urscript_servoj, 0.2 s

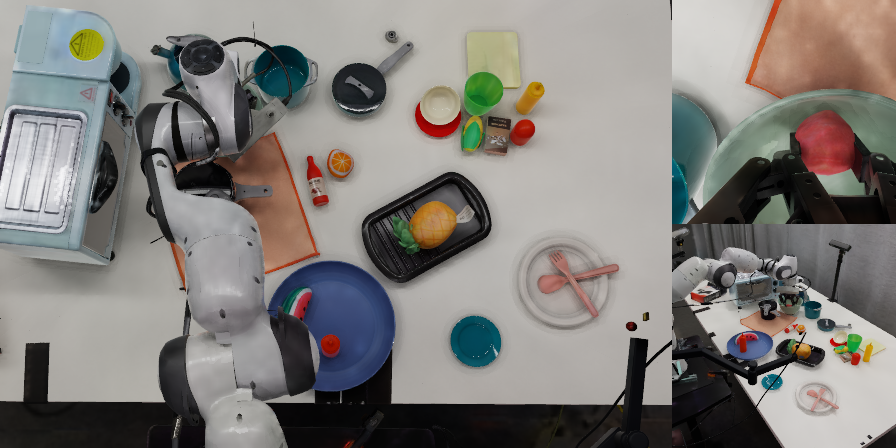R joints 10 60 1 -54 0 115 -35, 772 135 54, 0 0 -100, -71 71 0, 42. Camera 302 -82 1384, 21 1 -98, 2 -100 0
servoj([0.1659, 1.0547, 0.0096, -0.9455, -0.0024, 2.0119, -0.6122])
rq_move(132)

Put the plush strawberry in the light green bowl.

servoj([0.1659, 1.0694, 0.0096, -0.9327, -0.0025, 2.0145, -0.6150])
rq_move(247)
